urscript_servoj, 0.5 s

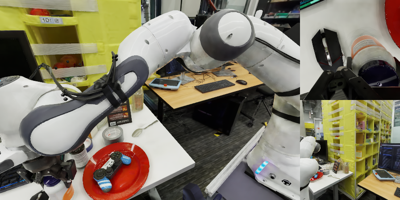R joints 36 57 36 -69 -33 117 -72, 646 -388 93, 0 0 -100, -82 57 0, 63. Camera 579 -16 533, -55 -68 -49, -78 63 0
servoj([0.6281, 0.9963, 0.6250, -1.2130, -0.5783, 2.0374, -1.2544])
rq_move(71)

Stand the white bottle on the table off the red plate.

servoj([0.6380, 1.0208, 0.6140, -1.1847, -0.5731, 2.0426, -1.2635])
rq_move(187)
